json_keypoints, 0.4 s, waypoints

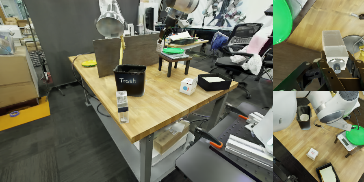R 734 -162 276, 38 15 -91, -35 94 1, 38. Camera 24 571 445, 71 -51 -49, -59 -81 -2
{"arm": {"points": [688.5, -180.8, 385.2, 744.2, -189.6, 275.4, 724.2, -135.4, 276.1]}}

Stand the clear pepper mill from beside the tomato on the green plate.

{"arm": {"points": [722.2, -287.6, 405.9, 763.1, -306.8, 294.3, 768.9, -287.5, 294.9]}}
